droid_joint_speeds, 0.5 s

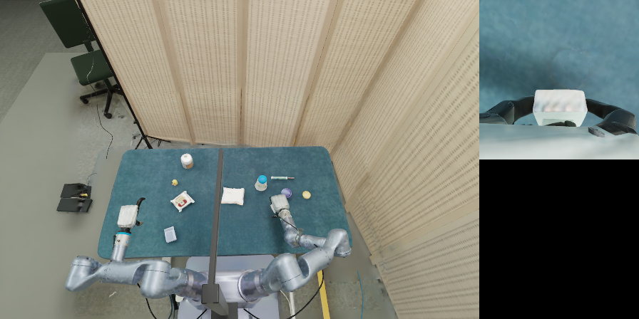R joints 25 -78 25 -104 -37 50 -64, 403 -255 80, -4 11 -99, 92 39 1, 46, tips -12 98 113, -31 137 130, -32 79 85, -47 75 75, -63 69 70. L joints -5 -62 -4 -92 86 88 -2, 335 417 216, 50 -30 -81, 82 -13 56, 104, tips 6 68 133, 20 161 134, 27 73 101, 42 71 88, 56 65 74. Camera -137 -44 1399, 55 -1 -84, 0 -100 1

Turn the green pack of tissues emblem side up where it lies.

[-0.18, 0.13, 0.28, 0.12, 0.11, -0.51, 0.59, 1.00, 0.000, 0.000, 0.000, 0.000, 0.000, 0.000, 0.000, 0.000, 0.000, 0.000, 0.000, 0.000, 0.000, 0.000, 0.000, 0.00, 0.00, 0.00, 0.00, 0.00, 0.00, 0.00, 0.00, 0.000, 0.000, 0.000, 0.000, 0.000, 0.000, 0.000, 0.000, 0.000, 0.000, 0.000, 0.000, 0.000, 0.000, 0.000]
